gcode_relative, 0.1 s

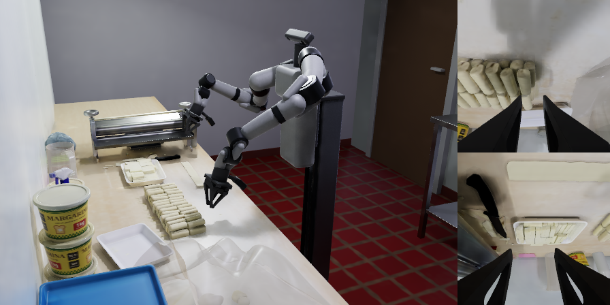R 381 -346 180, 51 1 -86, -1 100 0, 50. L 468 282 107, 34 4 -94, -11 99 0, 26. Camera 927 1694 837, -33 -88 -34, -94 35 0

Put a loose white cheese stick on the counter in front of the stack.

T1 G91 G1 X25.2 Y12.2 Z-7.0 A0.8 B0.5 C0.3 S50.1
T2 G91 G1 X-5.8 Y1.4 Z2.5 A0.0 B0.0 C0.0 S27.1
